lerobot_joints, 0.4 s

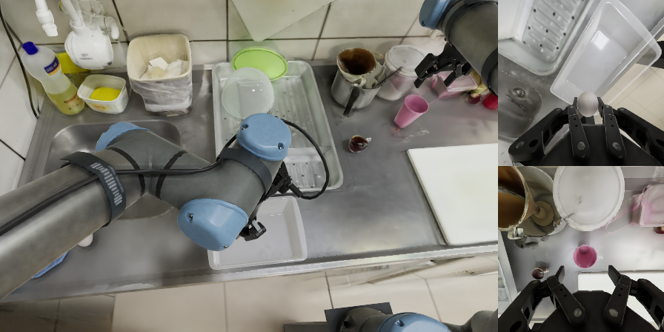R joints -106 -119 -76 -75 90 -17, 619 -622 297, 0 0 -100, 0 -100 0, 87. L joints -124 -91 -118 -70 94 19, 265 -18 248, -10 15 -98, -81 -58 0, 42. Camera 72 0 871, 48 -10 -87, -10 -99 6
{"right_j1.pos": -106.2, "right_j2.pos": -118.8, "right_j3.pos": -76.3, "right_j4.pos": -74.9, "right_j5.pos": 90.3, "right_j6.pos": -16.9, "right_grip.pos": 100, "left_j1.pos": -124.5, "left_j2.pos": -90.9, "left_j3.pos": -118.3, "left_j4.pos": -70.4, "left_j5.pos": 93.7, "left_j6.pos": 18.7, "left_grip.pos": 48}

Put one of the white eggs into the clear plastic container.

{"right_j1.pos": -106.2, "right_j2.pos": -118.8, "right_j3.pos": -76.3, "right_j4.pos": -74.9, "right_j5.pos": 90.3, "right_j6.pos": -16.9, "right_grip.pos": 100, "left_j1.pos": -124.4, "left_j2.pos": -94.4, "left_j3.pos": -121.9, "left_j4.pos": -63.2, "left_j5.pos": 93.6, "left_j6.pos": 18.8, "left_grip.pos": 46}
